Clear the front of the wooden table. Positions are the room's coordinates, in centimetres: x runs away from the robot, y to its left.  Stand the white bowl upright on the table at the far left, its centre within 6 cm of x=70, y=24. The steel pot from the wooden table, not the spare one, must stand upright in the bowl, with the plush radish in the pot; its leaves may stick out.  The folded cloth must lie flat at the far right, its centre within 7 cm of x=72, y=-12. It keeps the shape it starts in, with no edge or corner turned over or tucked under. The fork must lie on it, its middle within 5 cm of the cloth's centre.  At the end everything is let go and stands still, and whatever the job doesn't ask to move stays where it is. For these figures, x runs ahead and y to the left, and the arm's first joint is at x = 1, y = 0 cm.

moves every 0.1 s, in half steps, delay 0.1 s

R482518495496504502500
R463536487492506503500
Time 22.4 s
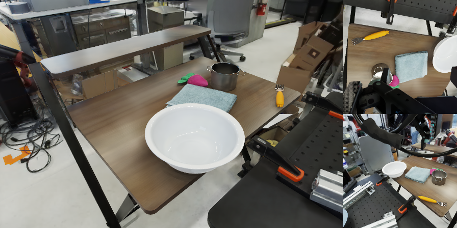C536 R596506380467594495445477420087e656408275

R443556481486510505489
R429568480484514505489
R425574482482516505492
R447554490488514503500
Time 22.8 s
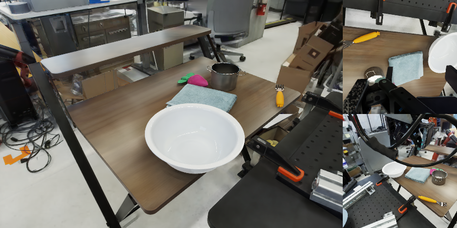C536 R589513376465593491443471423075e654407280

R448554492486514503493
R444554492486514505493
R435562487483516507493
R448550492488512503500
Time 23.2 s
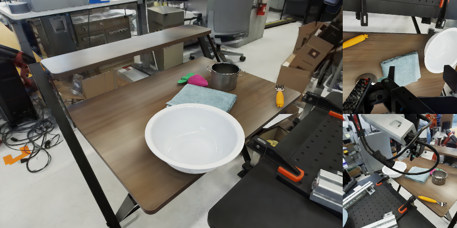C536 R581521374462591486440464429069e649405287

R448556492488512503493
R444558492486514503493
R437564489486516505495
R452554494490510503500
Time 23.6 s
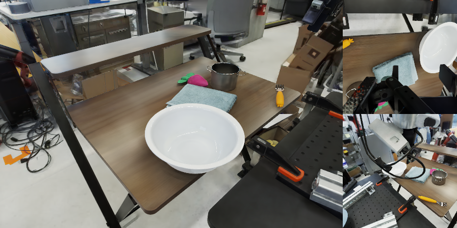C536 R572529370459589481436457436061e643403295

R452558494490508503493
R448560496488510503493
R438564497488512505493
R452554504492508503500
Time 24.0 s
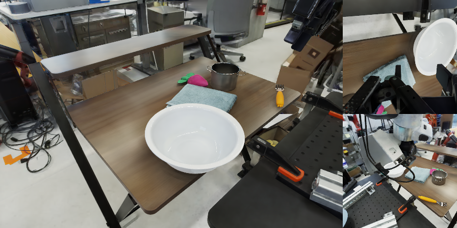C536 R565537366455586477434451444054e635403302

R450558504492506501493
R446562504490508501493
R436568499488510503495
R450556502490506503500
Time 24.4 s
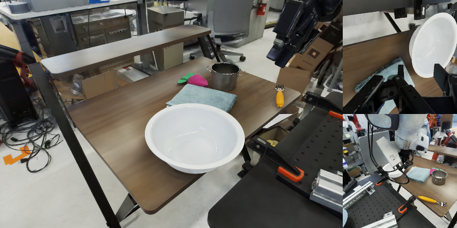C536 R557545364452584475432446450047e623404308

R450558498490506503495
R452556498490506503495
R450552496490506503495
R454548496492504503500
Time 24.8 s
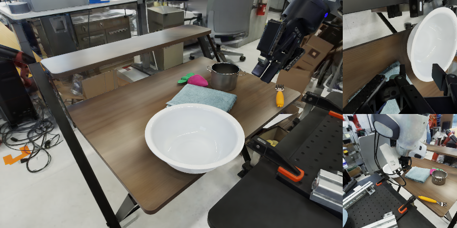C536 R551553362450582472430443457042e610407312

R462538499494502504500
R468532499
R474526502
R476522500
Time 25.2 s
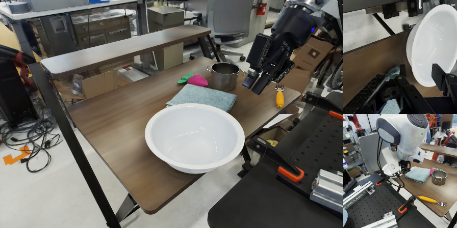C536 R547558361449581470430441460042e602410315

R476520500
R476518500
R476518500
R478518500
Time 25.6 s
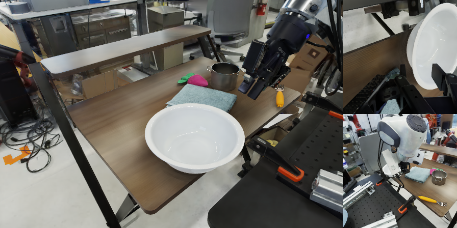C536 R545561360449581470430441460042e599412316

R480514500
R484510503
R486506503
R488502505
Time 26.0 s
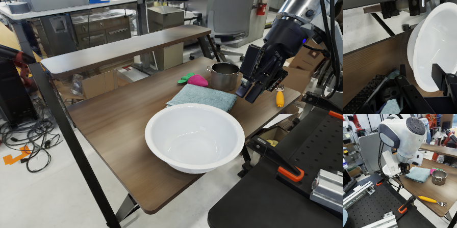C536 R544563359449581470430441460042e597413316

R488500505
R488500505
R490502503
R494502502
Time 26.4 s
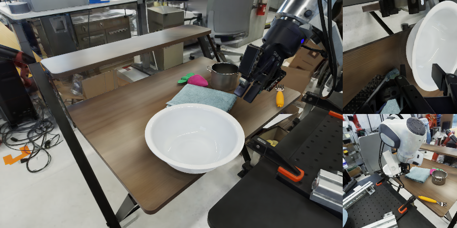C536 R543563360448580470431440460042e597413316

hold
hold
hold
hold
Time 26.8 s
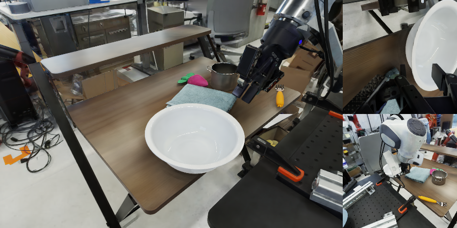C536 R542563360448580470431440460042e595414317

hold
R493514493
R483528489
R473546482
R472558480
R475556484
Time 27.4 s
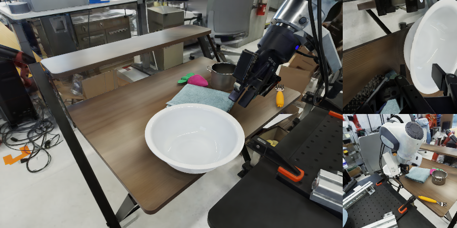C536 R540566358447579470431439460042e593415317

R479550488
R483542493
R484534497
R486528497
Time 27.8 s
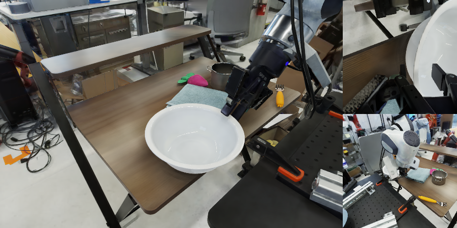C536 R536573355447579470431439460042e586419318

R490522499
R490520499
R492518499
R492518497
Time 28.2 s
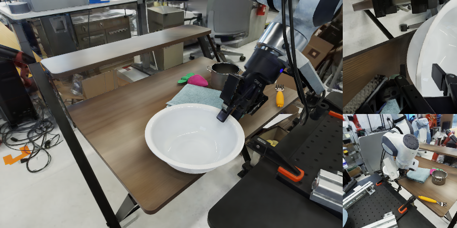C536 R534576354447579470431439460042e584422319

R494516498
R498512500
R500508502
R502504504502500498460
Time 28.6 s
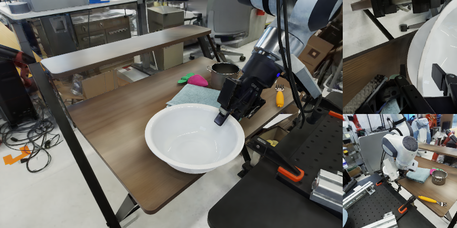C536 R533578354447579469431439460042e582423319

R502502504502500498460
R502502502502500498461
R504502502502502498470
R504502502500502498480
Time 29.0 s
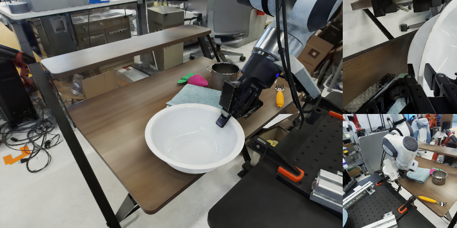C536 R533578354447579470431439460016e582423319

R504502502500500498489
R504502500500500498490
R504502500500500498490
R504502500500500498490
R504502500
R504502500
hold
hold
hold
R504502500
R504502500
R504502500
R504502500
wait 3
R502476502
R502450502
R480440521
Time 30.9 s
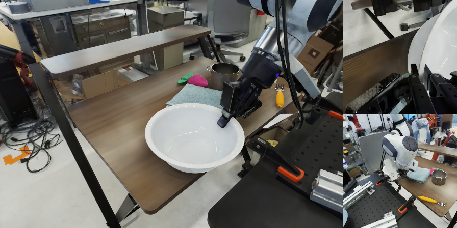C536 R533578354448580470431440460010e582423319

R457432533
R443434538
R432448547
R430464551
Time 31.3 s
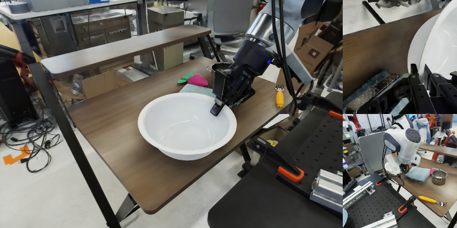C536 R527572359448581471431441459010e584421319

R425476556
R445488540
R443498542492500499490
R438500543492498499490
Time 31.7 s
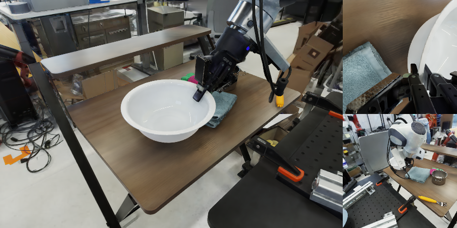C536 R518568368448581473431441458010e582423319

R428498550492498499490
R443496540492498499490
R440496543490498501490
R438498547490498501490
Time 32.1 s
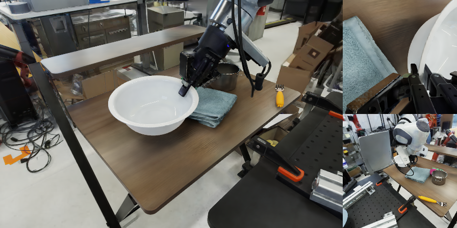C536 R509569374448581474430442458010e578428321

R427496556490498501490
R444496544490498501490
R442498546490498499490
R440500547490498499490
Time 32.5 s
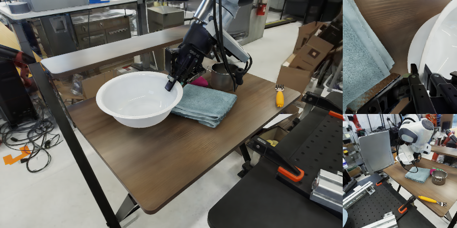C536 R501569381448581474430442458010e574433324

R436500551490498499490
R447498542490498501490
R459512533490498499490
R472522524490498499490
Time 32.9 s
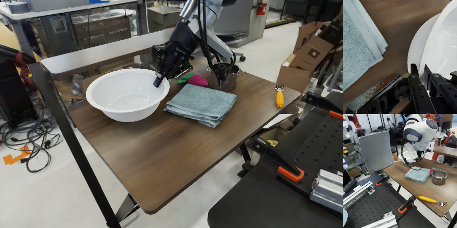C536 R492570387448581474430441458010e570439327

R478526518490498499490
R483524515492498499490
R483518513492498501490
R487508509492498501490
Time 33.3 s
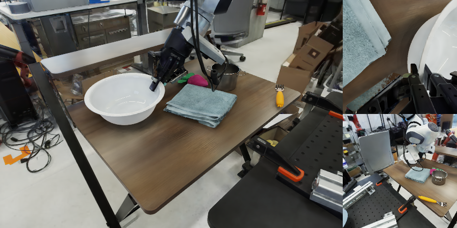C536 R490575390448581474430442458010e568445329

R489504507492498501490
R492502505492500501490
R494504504490500501490
R496508502490500501490
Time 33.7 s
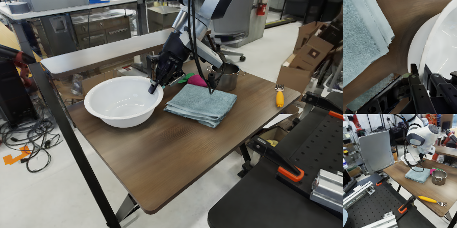C536 R489577391448581473430442458010e567447330

R498510502492500501490
R498508500492500501490
R498508500492500499490
R498506500494500500490
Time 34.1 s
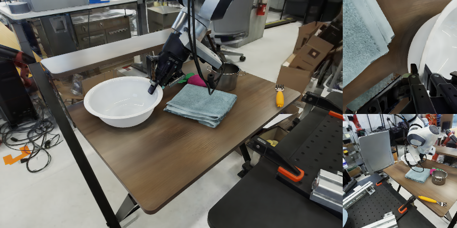C536 R488578391448581473430441459010e567448331

R498506500494500500490
R500506500494500500490
R500506500494500500490
R500504500
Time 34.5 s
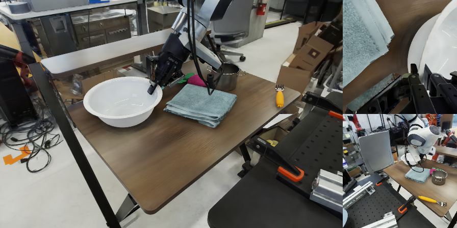C536 R488578391448580472431441460010e567449331

hold
hold
hold
R502502496
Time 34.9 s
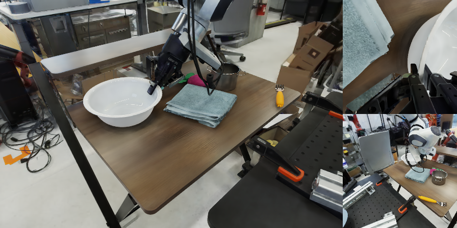C536 R488578391447580471431440461010e567449332

R504502496
R504502496
R504502496500498498528
R504502496500498498528
R504502496500498498527
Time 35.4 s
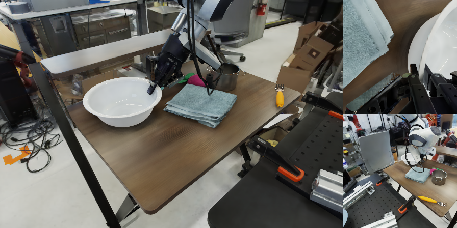C536 R488579391448580470430440460016e567450332

R500494502500500502518
R496486506500500502509
R496484506
R498486506
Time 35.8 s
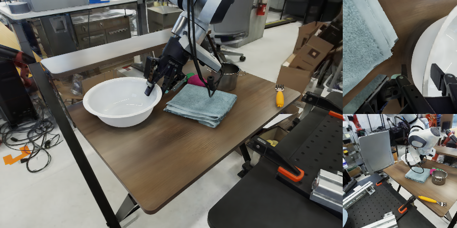C536 R488580391449580470430441460038e567450332

R500490502
R502492500
R502494498
R502494496
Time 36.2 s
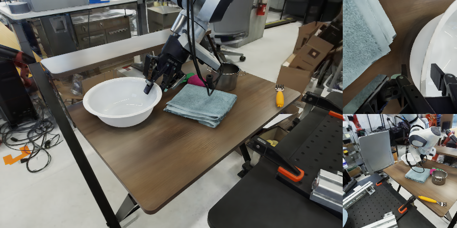C536 R488579391448580470430440460038e567450332

R502494496
R502494496
R518476505
R531458513
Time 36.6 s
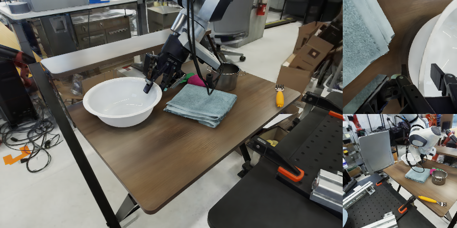C536 R488578391448580470431440460038e567449332

R556432525509494493500
R576412532515486485500
R586416531520482479500
R588426525520480478500
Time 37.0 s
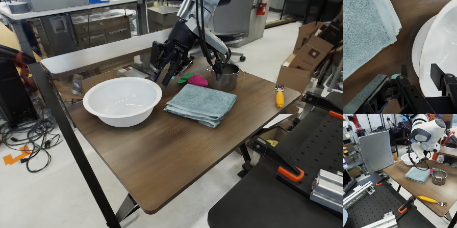C536 R495570397453583472430445454038e570444332

R579446514520482478500
R579464510520480478500
R581474512520480478500
R579478514520480478500
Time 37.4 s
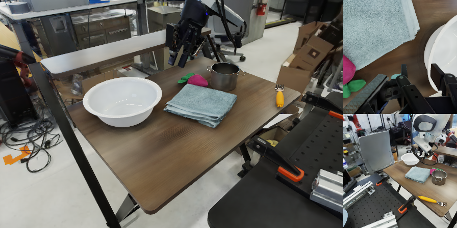C536 R507561403465591476430458443038e574436329

R581476520522480480500
R582472525524478480500
R576472524524478482500
R576472526526478482500
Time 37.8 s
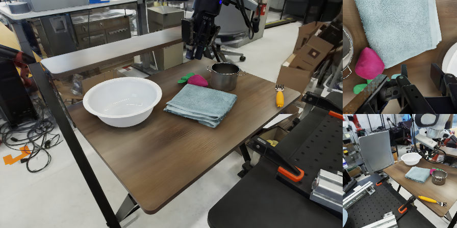C536 R520557407479596481431472433038e576432326

R576472526526476482500
R572472526526474482500
R566488523524474482500
R559500521521476486500
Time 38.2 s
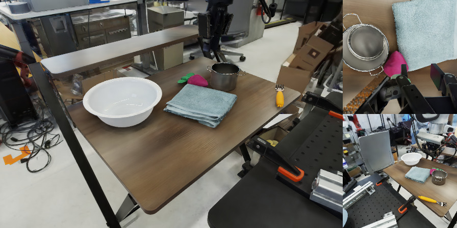C536 R533553412491599490435486425038e578429323

R549512518521478488500
R541516515519480489500
R523510508515484493500
R508514505510488497500
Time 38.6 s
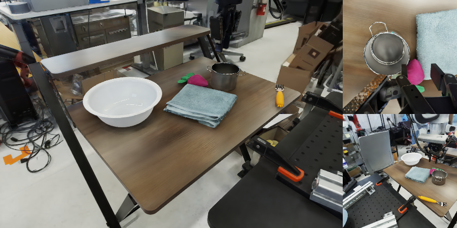C536 R541554415499600496440497420038e578428322

R498516504508490501500
R496520506506490500500
R494524506506490500500
R491528507506492502500
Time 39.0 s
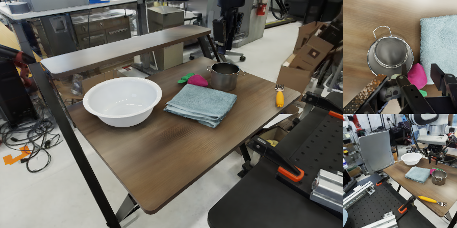C536 R543556415501600497441498419038e578428322

R489530509506492502500
R489532509506492502500
R489526511506494504500
R487520513506494504500
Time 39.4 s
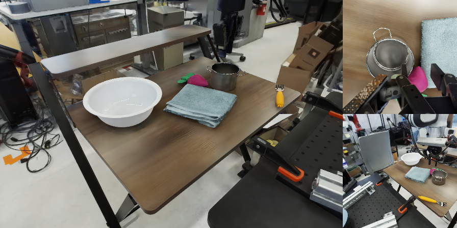C536 R543558414502600498442499419038e577429322

R487516513506494504500
R485512511506494506500
R485512511506494506500
R485512511506494506500
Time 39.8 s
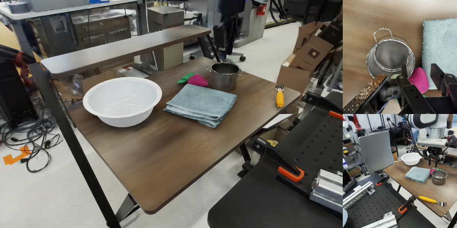C536 R543559415502600498442500418038e576429322

R489512509504496504500
R494510506
R496506504
R498500504
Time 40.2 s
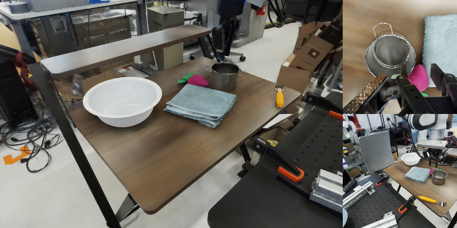C536 R542561416500600500444500417038e576430322

R498498502
R498496502
R498496502
R498496502
R498496502
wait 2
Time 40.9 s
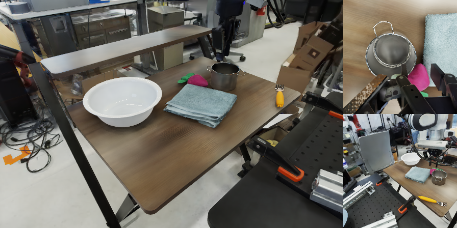C536 R542561416500600501444500417038e576430322

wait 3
R502520496498498500500
R502538496
R504560496500494500500
R504572500500494498500
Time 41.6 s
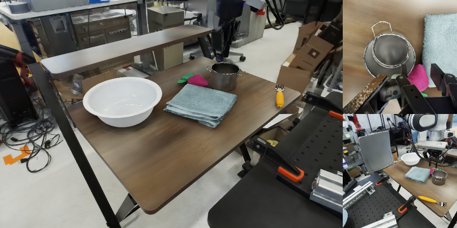C536 R542562415499600499444499417038e575431323

R504568504502494498500
R502562506502494498500
R499550510
R497542510
